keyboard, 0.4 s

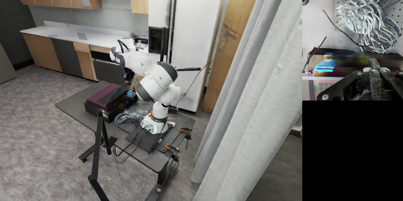R -168 639 1123, -1 100 -1, -48 -1 -88, 0. Camera 956, 0 58 81, 100 0 0

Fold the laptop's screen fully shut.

> a44 r22 w26 i2 j4
